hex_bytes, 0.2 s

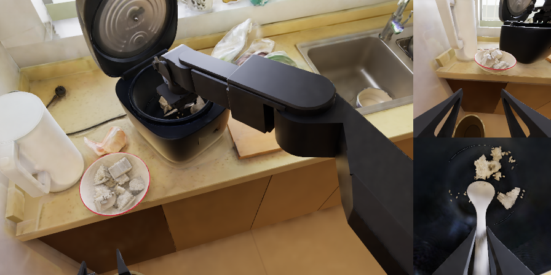R -66 623 520, -1 100 7, 77 -4 64, 16. L -227 683 138, -33 24 91, 94 0 34, 70. Camera 773, 0 83 56, 100 0 0

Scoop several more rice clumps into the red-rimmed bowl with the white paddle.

802803806800800800FFF8008008008008008004BB
